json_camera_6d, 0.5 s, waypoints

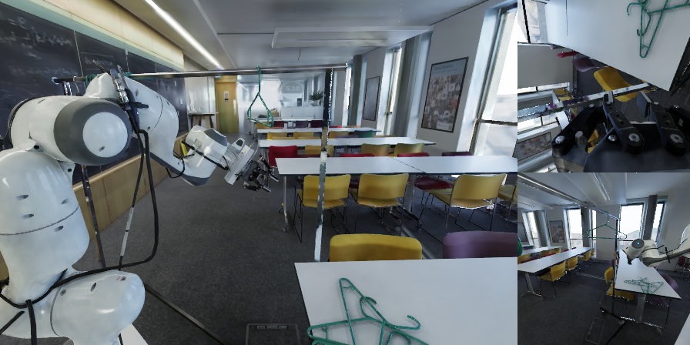R 50 45 930, 83 51 24, -55 83 12, 40. Camera 734, -1 -96 -28
{"arm": {"position": [0.050, 0.045, 0.930], "rotation": [0.135, 0.226, -0.965, -0.547, 0.829, 0.118], "gripper": 0.040}}

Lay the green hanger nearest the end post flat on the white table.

{"arm": {"position": [-0.077, -0.126, 0.989], "rotation": [0.278, 0.258, -0.925, -0.100, 0.966, 0.240], "gripper": 0.040}}
